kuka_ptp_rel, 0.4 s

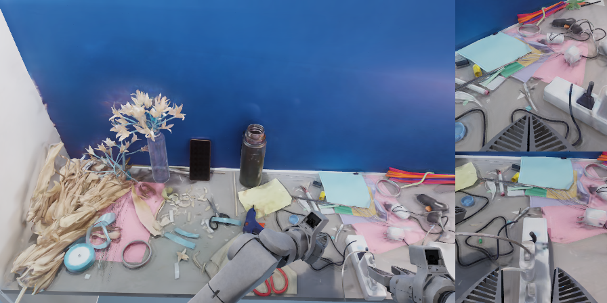R joints -128 -38 47 -146 71 -56 -17, 361 -393 122, 66 1 -75, 2 -100 1, 56. L joints 61 -4 47 -108 -1 63 -5, 474 -267 96, 51 -61 -60, -77 -63 -1, 0. Camera -35 39 876, 75 -2 -66, 1 -100 3

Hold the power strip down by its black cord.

R: GRIP(55.5)
L: PTP_REL {A1 -5.18, A2 -4.77, A3 1.57, A4 11.72, A5 -0.27, A6 -4.40, A7 -0.97}
